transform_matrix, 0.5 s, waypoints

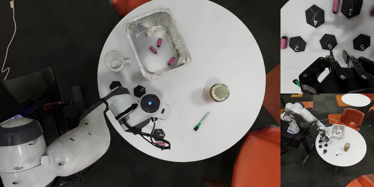R 613 -53 81, 2 -3 -100, -10 99 -3, 32. Camera 564 -71 1207, 2 9 -100, 96 -28 0
matrix: -0.995 -0.097 0.015 0.613 -0.097 0.995 -0.029 -0.053 -0.012 -0.030 -0.999 0.081; gripper: 0.032

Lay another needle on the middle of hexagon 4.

matrix: -0.900 -0.436 -0.003 0.760 -0.436 0.900 -0.003 -0.145 0.004 -0.001 -1.000 0.054
